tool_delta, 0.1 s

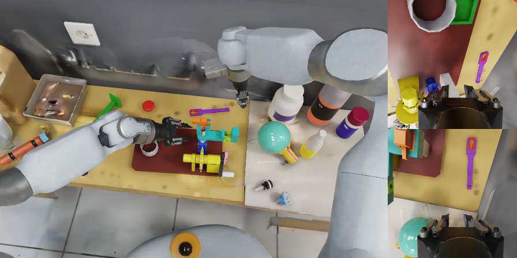R 162 855 543, 20 98 7, -8 -6 99, 30. L -12 910 460, 64 69 33, -7 -37 93, 32. Camera 991, 0 89 46, 100 0 0

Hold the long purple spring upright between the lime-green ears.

R525514511500500500501 L500500500500500500501
